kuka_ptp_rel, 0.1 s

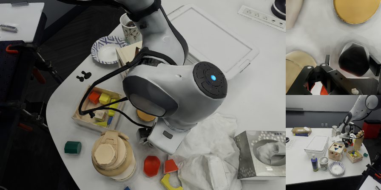R joints 1 63 -18 -90 19 138 52, 574 -183 27, -22 -2 -98, 96 20 -22, 74. Camera 530 -327 612, 2 46 -89, 100 -6 0

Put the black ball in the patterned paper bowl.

PTP_REL {A1 -0.12, A2 -0.08, A3 0.06, A4 0.01, A5 0.09, A6 -0.11, A7 -0.03}
GRIP(33.6)
